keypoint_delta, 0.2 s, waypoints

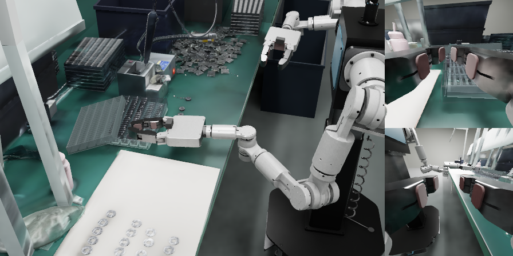R 359 1033 1943, -35 14 -92, -93 0 36, 69. L -237 1080 1505, -99 7 15, 15 5 99, 25. Base. Camera 1165, 0 58 81, 100 0 0

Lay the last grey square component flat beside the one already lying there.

R500500500495500501504500498 L500502501499500495500501504 B500500500
